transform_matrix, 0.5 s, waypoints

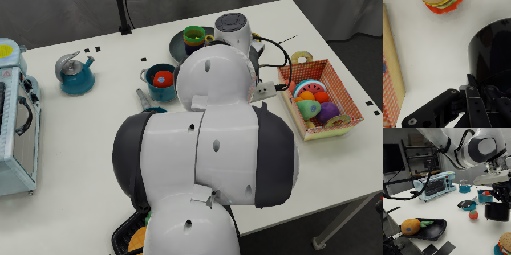R 624 -341 116, 7 -25 -97, 14 96 -23, 6. Camera 38 -3 926, 55 -16 -82, -28 -96 0
matrix: -0.987 0.143 0.071 0.624 0.121 0.962 -0.247 -0.341 -0.103 -0.235 -0.967 0.116; gripper: 0.006

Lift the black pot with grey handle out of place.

matrix: -0.828 0.424 0.367 0.608 0.382 0.905 -0.184 -0.341 -0.411 -0.012 -0.912 0.103; gripper: 0.000
